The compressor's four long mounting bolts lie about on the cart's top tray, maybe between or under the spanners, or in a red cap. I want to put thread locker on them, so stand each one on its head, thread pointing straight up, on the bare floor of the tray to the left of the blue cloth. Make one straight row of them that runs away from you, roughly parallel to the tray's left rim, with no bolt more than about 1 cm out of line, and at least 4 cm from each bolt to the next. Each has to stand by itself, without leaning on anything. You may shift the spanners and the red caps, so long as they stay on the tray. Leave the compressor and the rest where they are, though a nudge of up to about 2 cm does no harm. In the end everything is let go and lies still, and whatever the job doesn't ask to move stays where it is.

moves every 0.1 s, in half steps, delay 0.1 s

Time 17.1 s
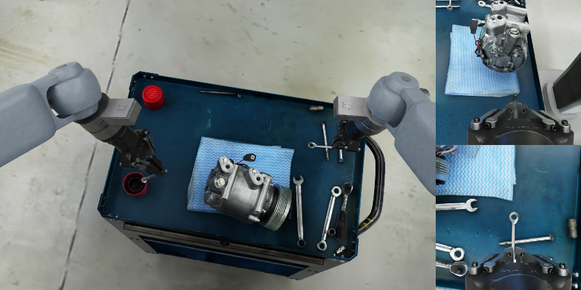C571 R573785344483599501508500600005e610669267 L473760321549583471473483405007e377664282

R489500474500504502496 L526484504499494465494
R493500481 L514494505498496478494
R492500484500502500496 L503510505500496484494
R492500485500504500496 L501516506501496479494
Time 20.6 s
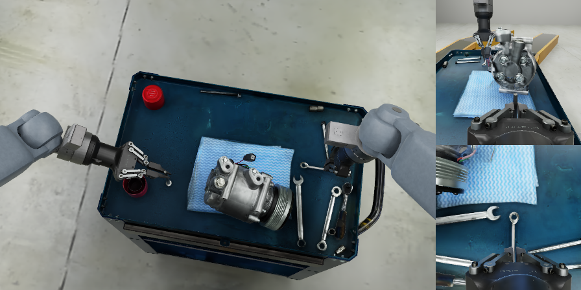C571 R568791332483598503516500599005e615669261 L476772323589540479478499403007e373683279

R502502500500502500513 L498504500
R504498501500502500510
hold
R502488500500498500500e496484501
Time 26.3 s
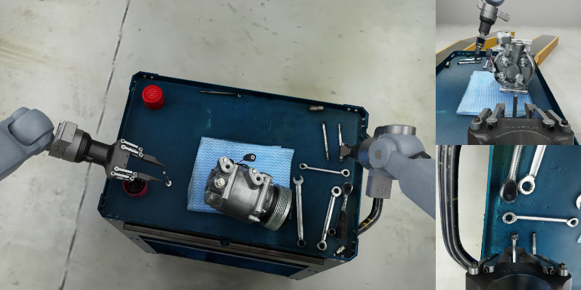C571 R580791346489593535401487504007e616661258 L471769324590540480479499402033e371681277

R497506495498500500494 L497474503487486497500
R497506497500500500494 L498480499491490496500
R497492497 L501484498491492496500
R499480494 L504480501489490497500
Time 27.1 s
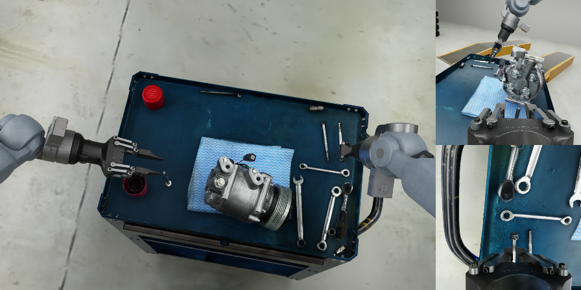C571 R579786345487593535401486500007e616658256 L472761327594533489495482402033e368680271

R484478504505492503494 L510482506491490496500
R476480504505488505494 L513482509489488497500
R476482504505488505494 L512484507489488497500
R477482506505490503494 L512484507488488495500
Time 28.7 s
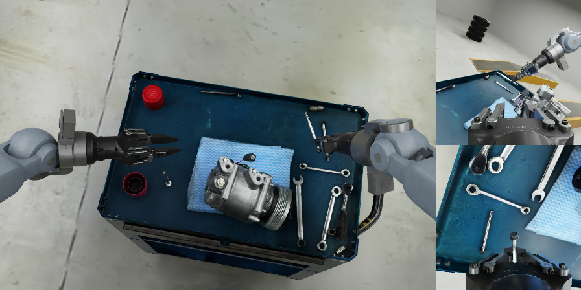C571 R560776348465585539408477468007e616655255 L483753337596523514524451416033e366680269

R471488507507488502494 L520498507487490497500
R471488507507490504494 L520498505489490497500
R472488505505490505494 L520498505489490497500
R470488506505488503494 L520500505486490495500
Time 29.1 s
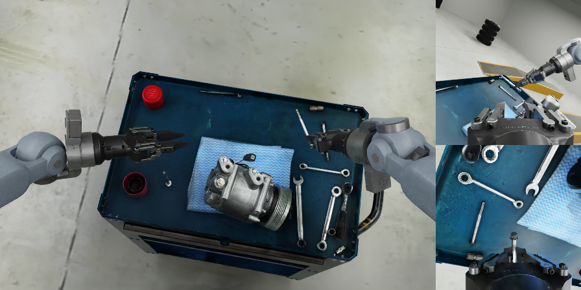C571 R555774349460583540411477460007e616655256 L486753340595523520530444423033e367680269

R471488507505488503494 L520498505489490497500
R473488507505490505494 L518502506489490497500
R473490507505490505494 L520500505486490495500
R473490507505488503494 L520502505489490497500
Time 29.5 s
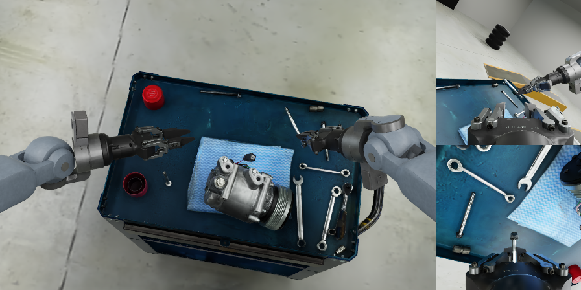C571 R549772349455580539416476452007e615656257 L489752343594522526534437431033e367680270

R473488509505488503494 L520500505489490497500
R473488509507490504494 L522500505486490495500
R475490508505490505494 L520500505489492497500e510494516
R472490505505488503494 L520502505489490497500e510494516
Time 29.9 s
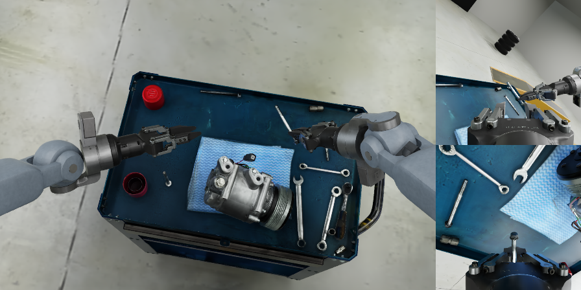C571 R543771350450578537421475445007e614656259 L493753345592522532538430439033e369681272

R471488509507488502494 L519500510489488497500
R471488507505490505494 L520500505489492497500
R473490507505490505494 L520502505489492497500
R473490507505488503494 L520502507488488495500
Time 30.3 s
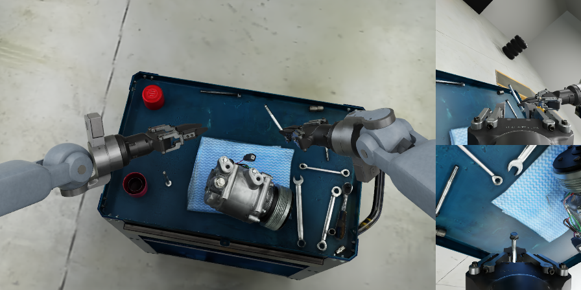C571 R538769351445575536426475438007e612657261 L496753348590523538541425448033e370680275

R473490507505490503494 L520502505488490495500
R473488509505490505494 L519504503489490497500
R473490507505488505494 L520502507489490497500
R475490508507490502494 L521502503489492497500
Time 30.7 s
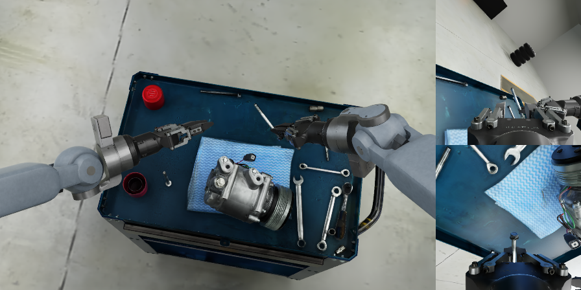C571 R533768352440573533432475431007e611657263 L499753351587524544543420459033e372681278

R475490508505490503494 L518502506489490497500e513494519
R475490506505490503494 L516502506491490496500e515494519
R479490507505492503494 L517500504493494496500
R481492505503492503494 L514502505493494498500
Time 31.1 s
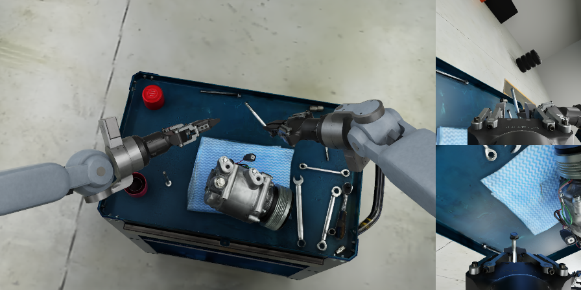C571 R528766353436570532437476426007e609658265 L502754353584525548543416467033e375681281

R483492506505492503494 L511504503491494498500
R483492506505494503494 L513502501493494498500
R484494504502496501494 L513502501493494498500
R484494504502494501494 L512502499493496498500
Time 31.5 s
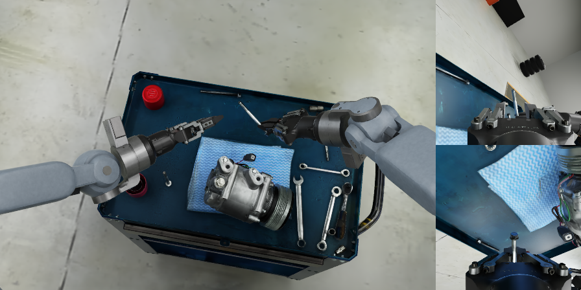C571 R525765353434569530441477423007e608658266 L504755354582526551544414474033e376681283

R485492506502494501494 L509500502496496499500
R489494507502496501494 L509502502496496499500e509494512
R491494504 L508502498e509494510
R490496502502496501494 L508498498498498499500
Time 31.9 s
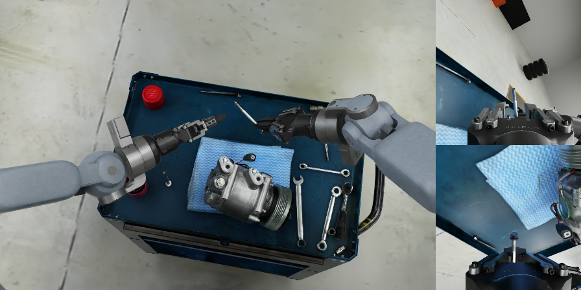C571 R523765354433568529443477421007e607659268 L506755355581528552544413478033e378681284

R488494503502496501494 L507498502495496497500
R489494505502496501494 L511500501
R489494505503496503494 L508502500498498499500
R489494505503496503494 L505504503496496499500
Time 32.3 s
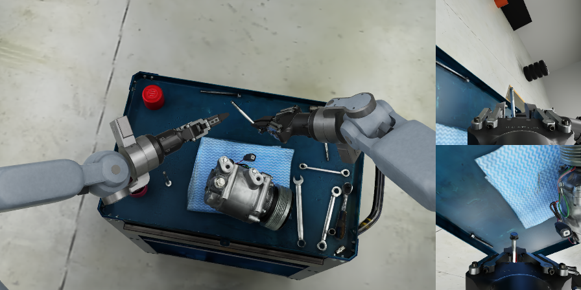C571 R521764354431567528446478419007e606659268 L507755356580528554544412481033e379681286

R488494503502496501494 L507502502496496499500
R486492503504496501494 L508500500495496497500
R486494503502496501494 L508502500495496497500
R490496502502496501494 L508504498
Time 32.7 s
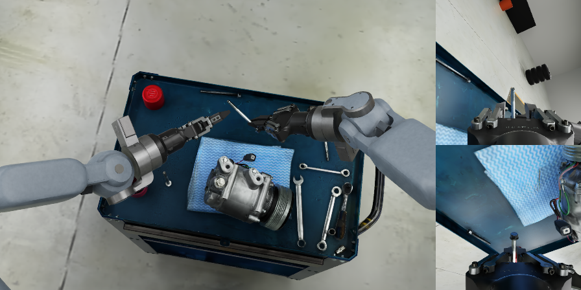C571 R519764354430566527448478417007e606660269 L508755357578529556543411485033e379681287

R495496503 L505502497
R497496503
R497496503
R497496503
R499498502
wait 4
L510504506
L518510512
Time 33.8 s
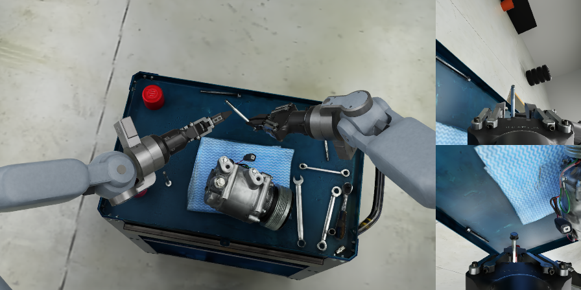C571 R518763354429565527449479416007e605660270 L509756357578529555543411486033e381682288

L513508511
L512508514500498500485
L517510516500498500485
L513506511500500500489
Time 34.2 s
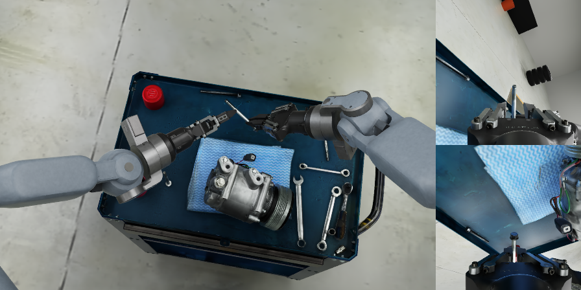C571 R518763354429565527449479416007e605660270 L513758359578529556543411486022e384683291

L510508514
L517510516
L515508511
L504502507500500500482
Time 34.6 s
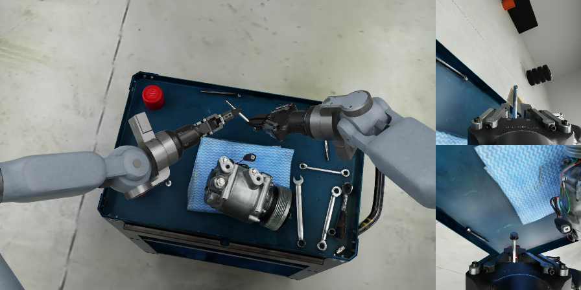C571 R518763354429565527449479416007e605660270 L516759361578529555543411487019e386685293

L499500504500500500482
L499500504502500500490
L499500504502500500495e497508497
R500500500500500500515 L499500502500500502495
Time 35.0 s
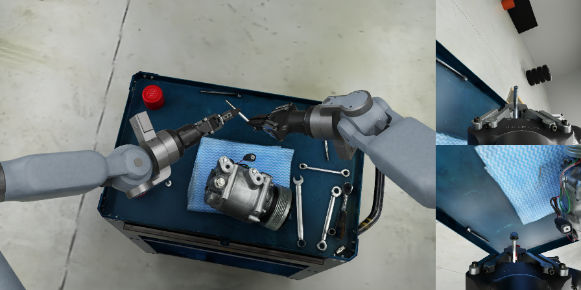C571 R519763355429565527449479416007e605660269 L516759361578528556542411486007e387685293

R500498498498500500515 L498500500500500500495
R507490494498500500513
R517484494
R517486496
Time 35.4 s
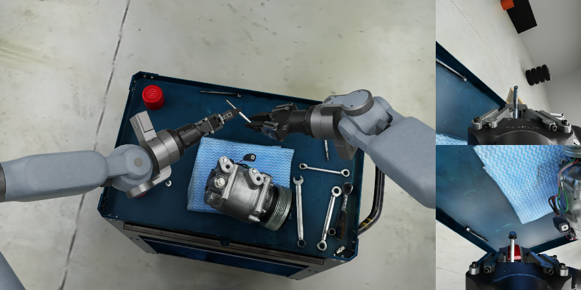C571 R519761354429565526450479416021e606659269 L516759361578529555542411486007e386685293

R522494496497506497500 L491500496507506504495
R527494493495510495500 L482500488516514506495
R528492495497510497500 L479498489516514504495
R526496497497510497500 L477500491514514505495
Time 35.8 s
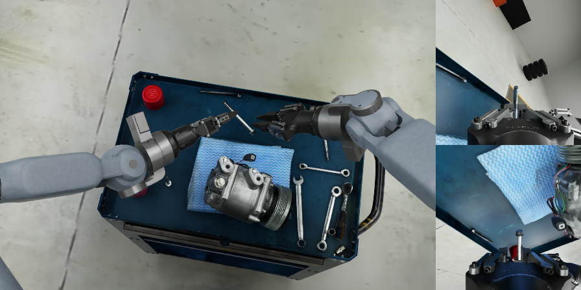C571 R524760353432567529445478420021e608657265 L513760359581527552544413476007e385685291

R528502497495512495500 L479498491516514506495
R528502497495512495500 L478500493516512506495
R528504497495510495496 L479500491516514504495e498482499
R531506498495512495500 L477500489518516506495e498480499
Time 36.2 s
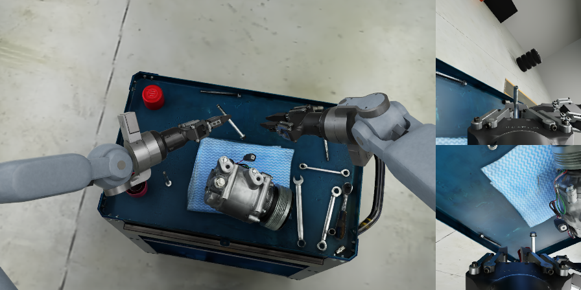C571 R529760353436570532438477425021e610655263 L509759356586524545543419461007e382683289

R529506501495512497500 L478502493518514506495
R529508499495512497500 L478502493516514504495
R531508500495512495500 L475504492516516506495
R529508499495510495500 L476502494516514506495
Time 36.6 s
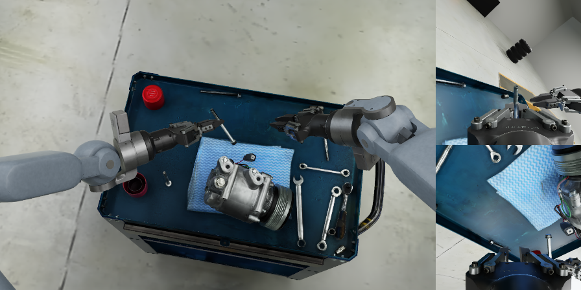C571 R535762353441573535431477432018e611654261 L505760354590523538541426446007e382680289

R527508501495512495500 L478502493516514506495
R529510501495512495500 L477504489518516506495
R527508499495510497500 L478502493516514504495
R529510501495512497500 L478504495516512504495
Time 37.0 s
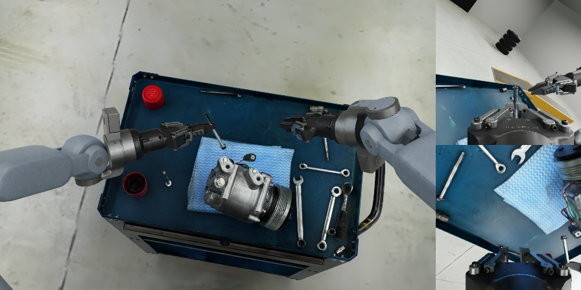C571 R540763354446576536425477438018e612654259 L501761351593522530537435434007e380679288

R531512500495512495500 L478502493518514506495
R527510499495512495500 L477504491516514506495
R527510501495512495500 L476502494516514506495
R529512499495512495500 L477504491518516506495
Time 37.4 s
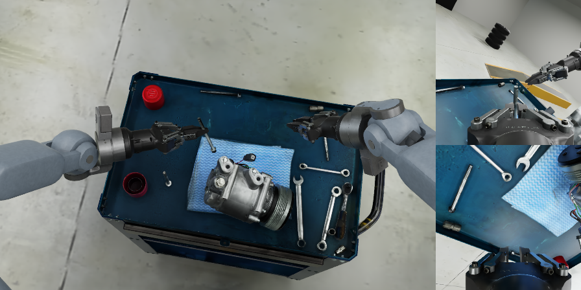C571 R546765354452579538419477445018e613653258 L497762348595523522532445423007e380679287

R527512501495512497500 L478504495517514504495
R527512501495512497500 L478504495516514504495
R529514501495512495500 L477506491516514506495
R529514501495510495500 L480506493516514506495
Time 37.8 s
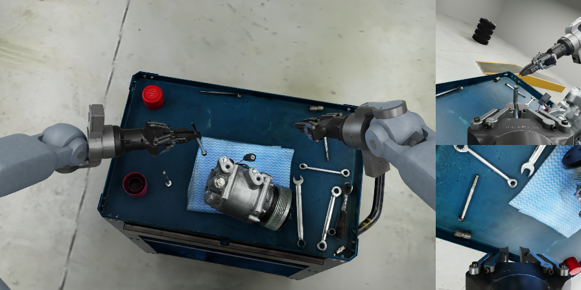C571 R551768355457581539415478453018e613653258 L492763346596524515524456414007e380678287

R529514501495512495500 L480504493517514504495
R532516502495514495500 L478506493518516506495
R527516499495510497500 L479508491516514506495
R527516501495510495500 L482506492516514506495
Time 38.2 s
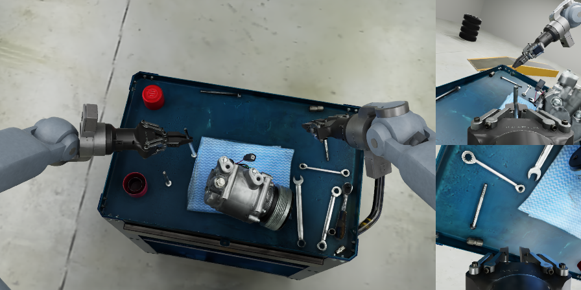C571 R555770355462584540411478461018e613654258 L488765344596527507516468407007e380678287

R530518503495514495500 L481508490518516506495
R525516502495512495500 L482506494517514504495
R525518500495510495500 L482508492516514504495
R526518504495512495500 L481512490516516506495
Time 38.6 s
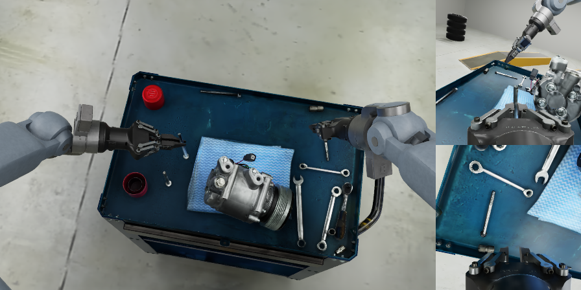C571 R561773356468586540407480469018e613654259 L484767341595530500507480402007e380677287

R525518502495512495500 L482510492516516506495
R523518500495510497500 L484510496516514504495e495512495
R521518501495510497500 L486512495514512505495e494516493
R521518501495510495500e489496513 L486512495511510503495
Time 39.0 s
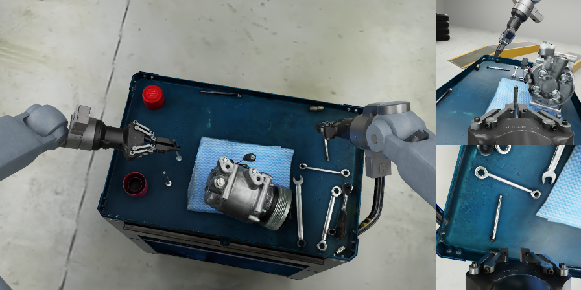C571 R565777356474588540404482477018e612655260 L480769339594534493496491400007e380678288

R517514502495508497500e488494511 L490510494511510503495
R517512504497506497500 L495510497509508502507
R517512504497506497500 L500510500504504501500
R512514499497506497500 L500512498502504501500e497518495
